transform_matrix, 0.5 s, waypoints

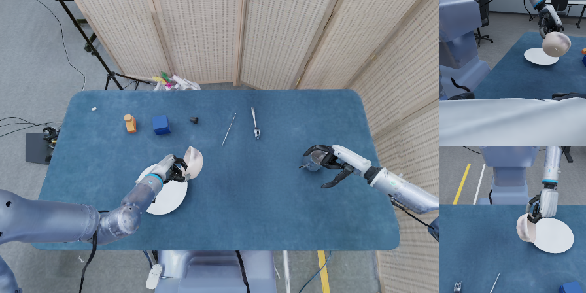R 407 -306 231, -35 87 -34, 93 37 0, 94, tips -22 76 130, -29 157 131, -29 79 78, -42 81 65, -57 77 56. L 400 83 168, 3 -85 -52, 88 27 -39, 1, tips 8 97 102, 29 106 138, 31 72 91, 42 74 73, 59 72 65. Camera 226 -25 849, 38 2 -93, 3 -100 -1
right matrix: -0.128 0.927 -0.352 0.407 0.318 0.375 0.871 -0.306 0.939 0.000 -0.343 0.231; gripper: 0.094; thumb: -0.022 0.076 0.130; index: -0.029 0.157 0.131; middle: -0.029 0.079 0.078; ring: -0.042 0.081 0.065; little: -0.057 0.077 0.056
left matrix: -0.478 0.878 0.031 0.400 0.444 0.272 -0.854 0.083 -0.758 -0.394 -0.520 0.168; gripper: 0.001; thumb: 0.008 0.097 0.102; index: 0.029 0.106 0.138; middle: 0.031 0.072 0.091; ring: 0.042 0.074 0.073; little: 0.059 0.072 0.065

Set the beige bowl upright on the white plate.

right matrix: -0.130 0.927 -0.352 0.407 0.318 0.375 0.871 -0.306 0.939 0.001 -0.344 0.231; gripper: 0.100; thumb: -0.022 0.077 0.130
left matrix: -0.111 0.994 0.003 0.377 0.833 0.095 -0.545 0.160 -0.542 -0.058 -0.838 0.150; gripper: 0.000
